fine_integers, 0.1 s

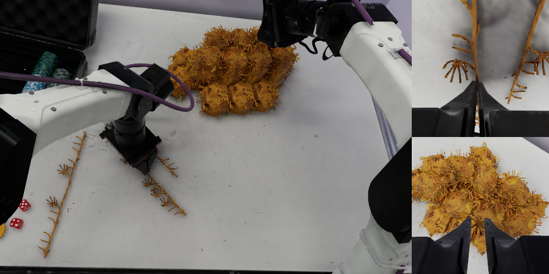R 522 -214 212, 70 36 -61, 48 -88 3, 17. L 302 31 17, -1 1 -100, 65 -76 -2, 3. Camera 3 1 717, 47 -14 -87, -5 -99 13
52240,-21383,21178,-25708,-6733,-12774,1714,30199,3052,1738,-29288,-10927,75,338

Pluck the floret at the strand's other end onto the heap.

55410,-22799,19883,-25856,-6482,-12245,220,30198,3051,1738,-29289,-10927,76,0
